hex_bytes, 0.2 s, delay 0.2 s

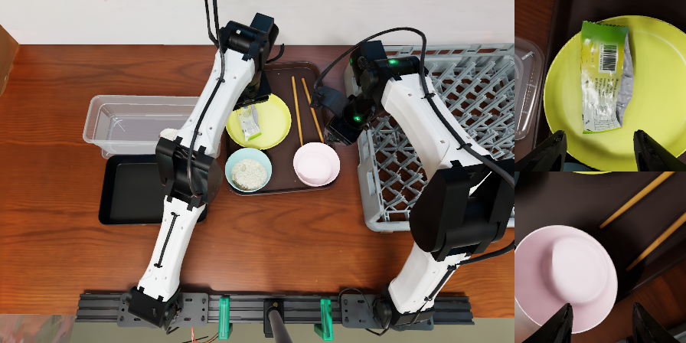R 178 668 328, -28 96 2, 54 14 83, 36. L -30 676 424, -6 98 16, 95 0 33, 42. Camera 792, 0 94 33, 100 0 0

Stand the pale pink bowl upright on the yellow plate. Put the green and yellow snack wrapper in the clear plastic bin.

7C081C8DA8048038049AF7E680B9397B276E8542A1
